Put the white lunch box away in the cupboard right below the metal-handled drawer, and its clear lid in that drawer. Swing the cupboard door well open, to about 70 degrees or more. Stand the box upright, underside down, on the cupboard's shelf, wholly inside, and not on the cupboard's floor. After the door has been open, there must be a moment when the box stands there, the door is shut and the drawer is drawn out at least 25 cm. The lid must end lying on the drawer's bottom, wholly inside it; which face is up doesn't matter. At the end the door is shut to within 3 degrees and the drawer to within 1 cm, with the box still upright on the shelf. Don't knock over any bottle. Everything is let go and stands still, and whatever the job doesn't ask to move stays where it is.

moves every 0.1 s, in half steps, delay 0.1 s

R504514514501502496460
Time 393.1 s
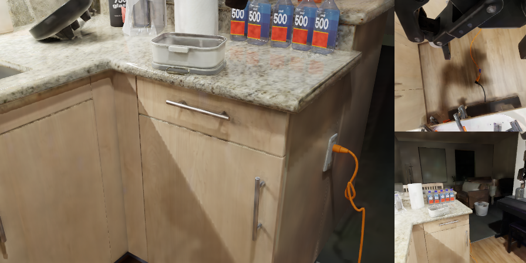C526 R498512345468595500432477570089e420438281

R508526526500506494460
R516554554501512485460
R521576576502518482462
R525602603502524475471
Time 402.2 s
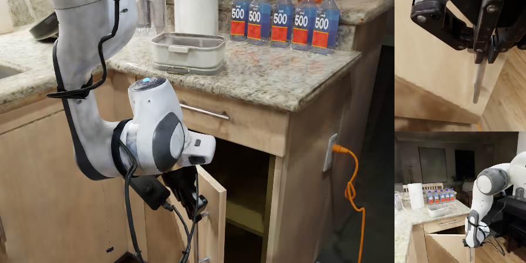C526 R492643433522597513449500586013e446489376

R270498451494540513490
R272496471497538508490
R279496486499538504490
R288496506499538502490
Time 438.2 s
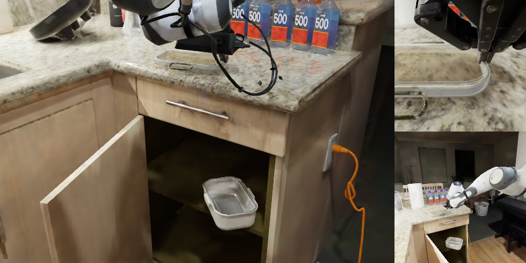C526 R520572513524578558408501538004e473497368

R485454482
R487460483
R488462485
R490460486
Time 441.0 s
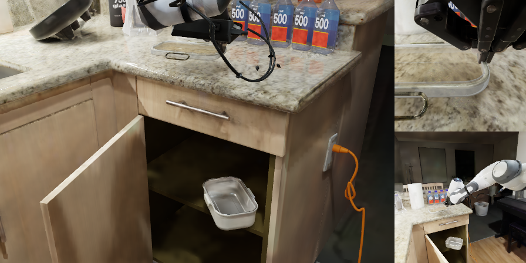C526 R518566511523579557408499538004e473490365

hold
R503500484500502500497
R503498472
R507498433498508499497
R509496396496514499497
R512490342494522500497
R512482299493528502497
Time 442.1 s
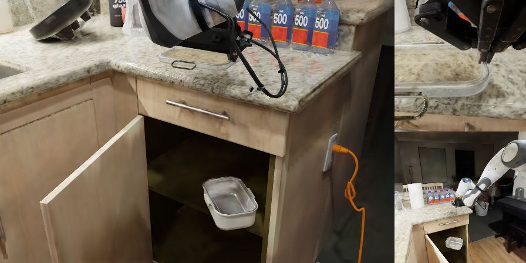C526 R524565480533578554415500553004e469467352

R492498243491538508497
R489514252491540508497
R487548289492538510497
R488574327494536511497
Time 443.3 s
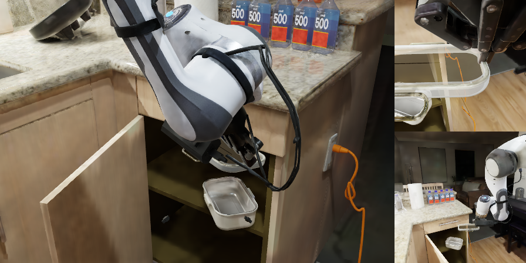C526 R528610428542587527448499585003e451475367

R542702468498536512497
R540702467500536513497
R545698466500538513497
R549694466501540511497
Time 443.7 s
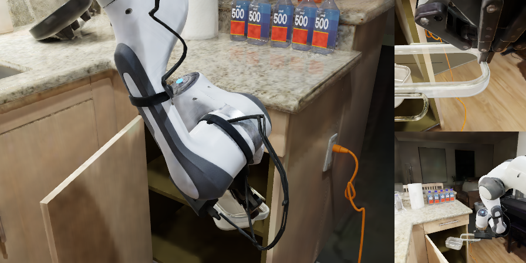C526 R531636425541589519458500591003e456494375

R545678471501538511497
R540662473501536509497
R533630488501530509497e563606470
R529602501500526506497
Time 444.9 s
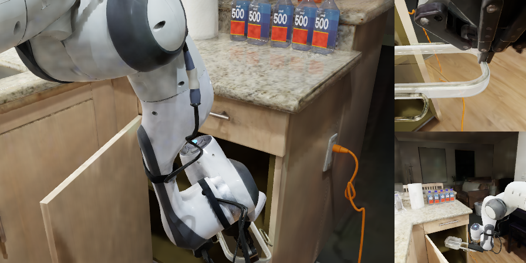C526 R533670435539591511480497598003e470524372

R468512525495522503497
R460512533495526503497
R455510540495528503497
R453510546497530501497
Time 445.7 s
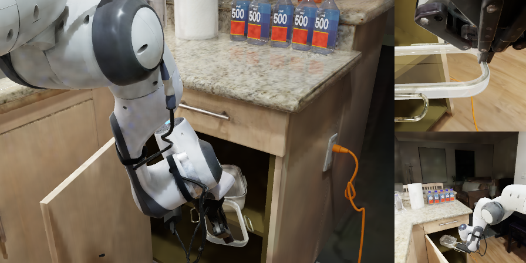C526 R519670452540592504496497600003e462530375

R470514551497530503497
R473516550497530501497
R479518539499526502497
R484518530499522502497
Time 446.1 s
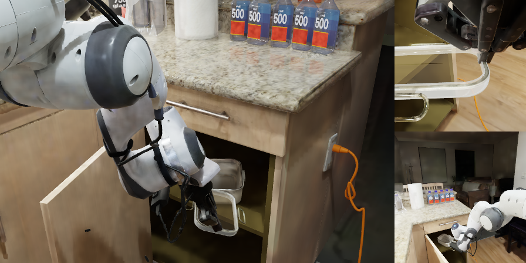C526 R514670462540591500506498600003e458538374

R493520515499518504497
R501518503499516504497
R504516493499514504497
R506512489496512505497
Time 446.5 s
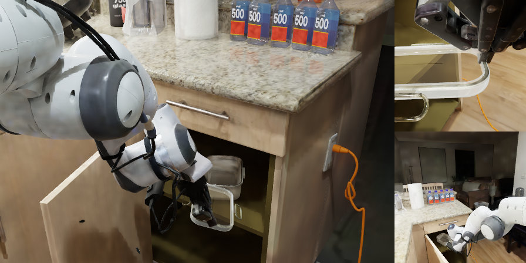C526 R512671466541591499510496599003e456546373

R505510485496512505497
R503508484496510505497
R504508482496508507497
R502508480496508507497
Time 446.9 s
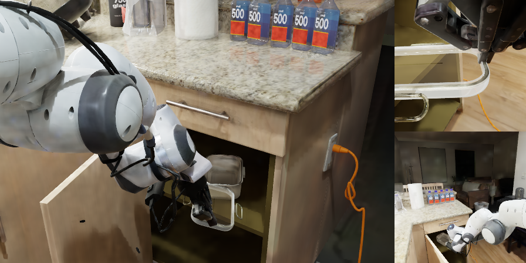C526 R512671467541591499511496599003e455549371

R504508482496506505497
R504506487496504505498
R503504491
R501502496
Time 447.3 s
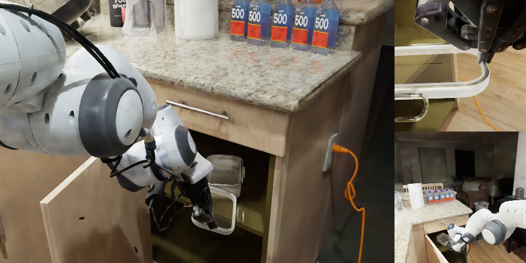C526 R512672464539592496515498599003e456550371

hold
hold
hold
hold
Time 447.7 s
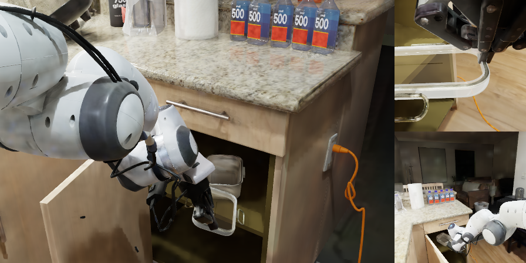C526 R512672464538592496514499599003e456549371

hold
R501498498
R500496494
R499494485
R497490478
R495476458
R497462440501498496497
R500432424499488496497
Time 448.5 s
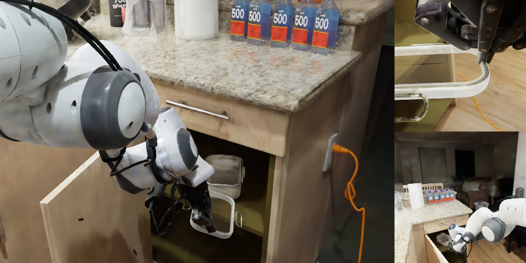C526 R511673462537593497513498599003e457542373

R497404413497478497498
R493366411496460501498
R488340408493446502498
R481328399490434505498
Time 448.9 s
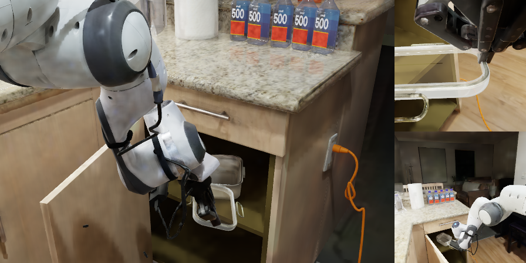C526 R515660460540591506495495600003e460522376

R472328387487428508498
R469320391489424509497
R469308403492424510498
R464296417496428507498
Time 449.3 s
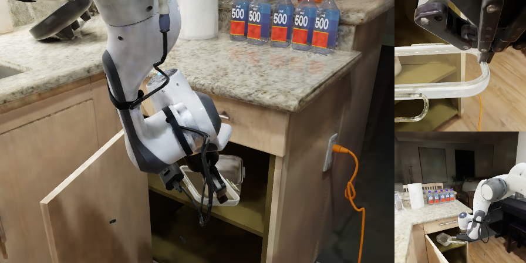C526 R517637452536592515460501592003e464495371

R461286428501434504497e514296382
R457282437504444501497
R455284445505454497498
R455288451508460494497
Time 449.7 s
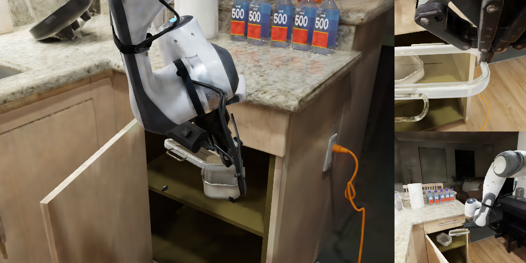C526 R518607449531592526436500576003e467472358

R458292455509464492498
R475302473511468491498
R491312489512472489498
R523360531512478489498
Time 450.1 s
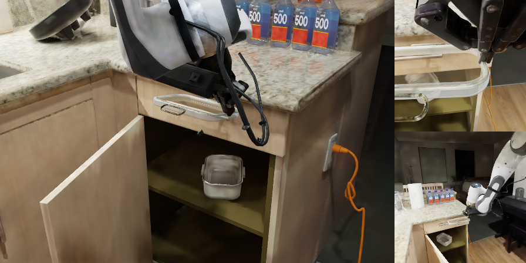C526 R519576451531587538424499565003e465457344

R549408567510484489498
R570466601509490490498e532548542
R583504631511494491498e550586573
R583530637511496493498
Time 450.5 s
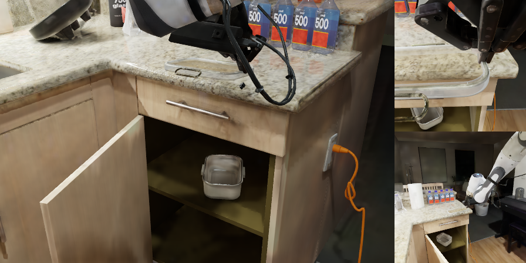C526 R529562461534583545420500560003e467457342

R581542638511496493498
R567546617508496494498
R555542596506498496498
R536540571504498495498
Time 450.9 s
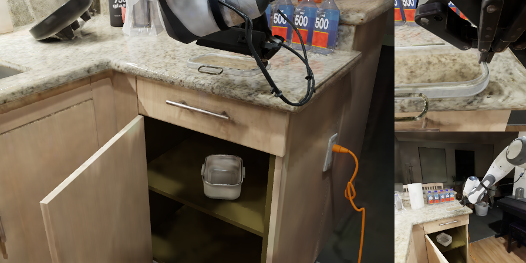C526 R541568477535580548419500559003e475470351

R520538553
R509536537
R502534526
R499522516
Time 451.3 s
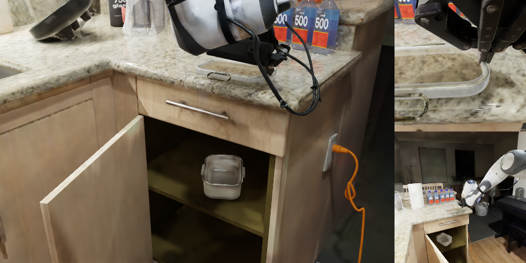C526 R544574483535580549419499559003e478479355

R496510513
R493504508
R492504506
R491504503
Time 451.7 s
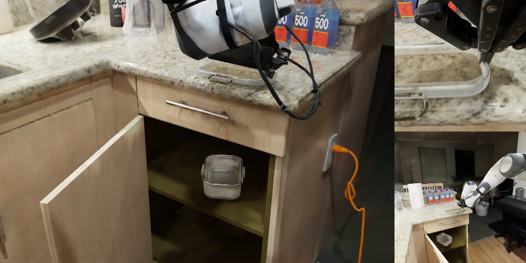C526 R545574484535579550419499559003e478481357

R491504503
R491504501
R492504499
R494504498
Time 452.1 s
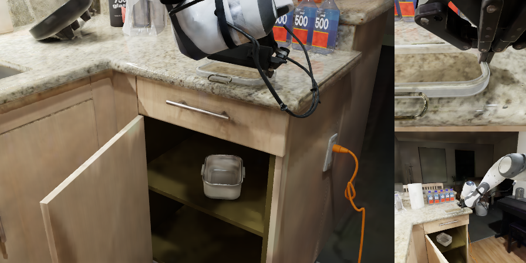C526 R544575485536579549419501558003e477481357

R497502497
R497502495
R497502495
R497502495
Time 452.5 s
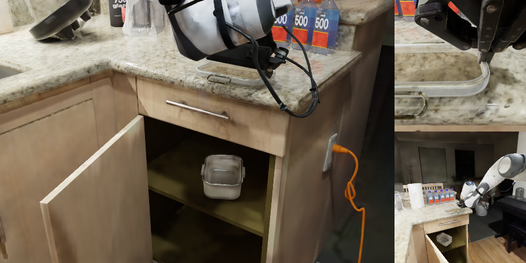C526 R544575485536579549419501558003e477481358

R497502495
R497500497
hold
hold
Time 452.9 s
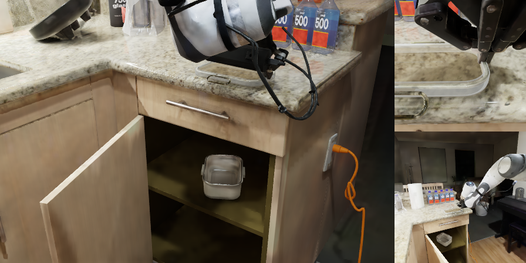C526 R543575484536579550419500559003e477481358

hold
hold
hold
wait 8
R503498499502502501519
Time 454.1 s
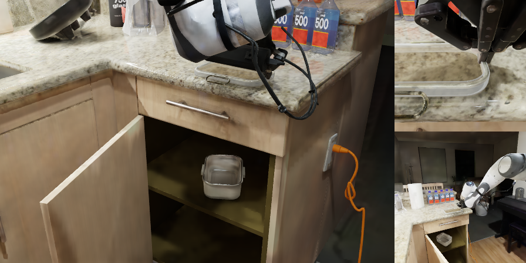C526 R543575484536579549419501558003e477481358

R503498499502502501519
R503498499502502501517
R502498501502500501508
R502496501
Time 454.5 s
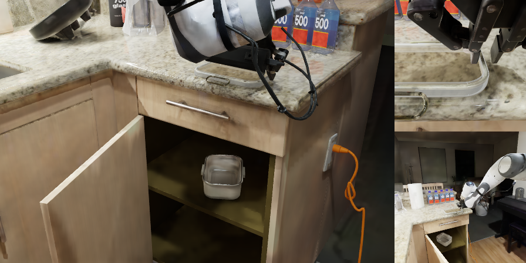C526 R543575484536579549419500559023e477481357

hold
hold
hold
hold
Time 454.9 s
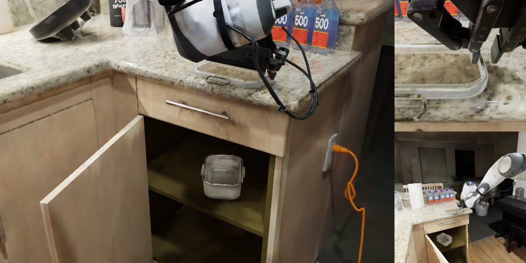C526 R544575484536579550419500559023e477481357

hold
hold
R497482501
R497462501
R482450492497510503500
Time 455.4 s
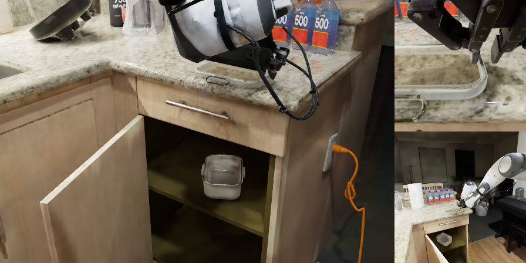C526 R544574484536578550419500559023e477480357

R464446482494518506500
R428466462485538512500
R398482445482552517500
R365500430476562522500
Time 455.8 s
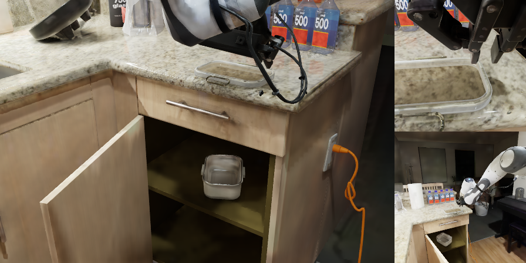C526 R537568482538581544427497569023e471473356

R348508418475566523500
R336522410473552523500
R332534409476538522500
R332554411477516520500
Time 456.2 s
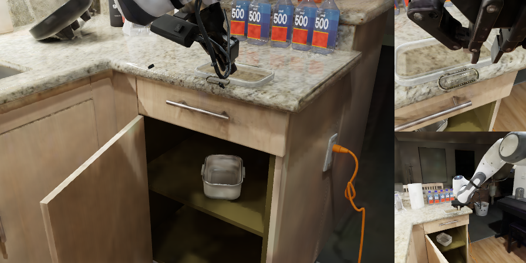C526 R513570473538589525448499585023e459463356

R332566415479498520500
R330574421480486521500
R328574426481480519500e458472488
R327572432483476520500e458478493
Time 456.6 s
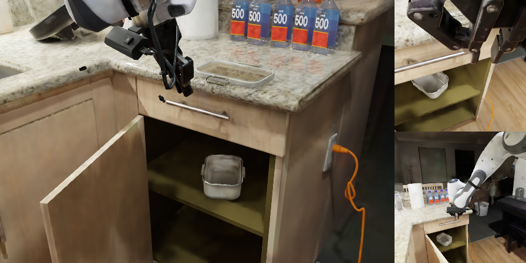C526 R489581462529594517444502583023e452458354

R323572437485474520500
R323570442485470520500
R327568443485470518500
R328568445487470519500
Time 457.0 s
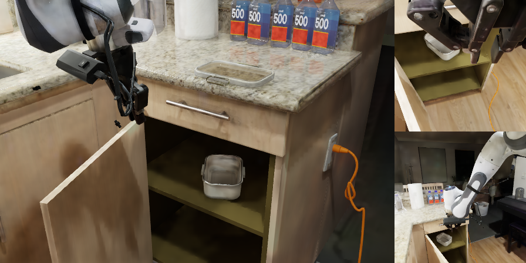C526 R462594452519597513434503575023e447457354

R330570448487470519500
R328572454487470521500
R327578462487470521500
R334588493491478516500
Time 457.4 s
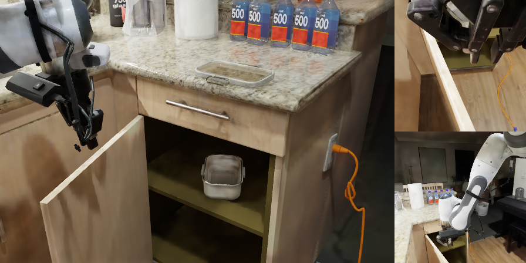C526 R437603443510599508423502564023e443458357

R338598524492486512500
R381616536496494507500
R422632544
R480624535
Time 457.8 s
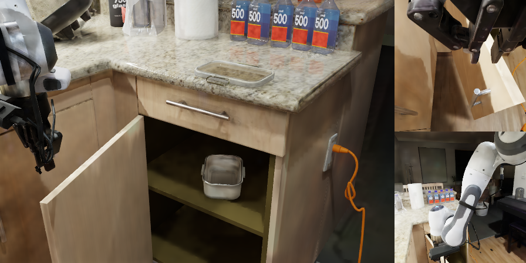C526 R416616442504600505419500559023e440465364

R518608527
R543574516
R554544509
R559522505
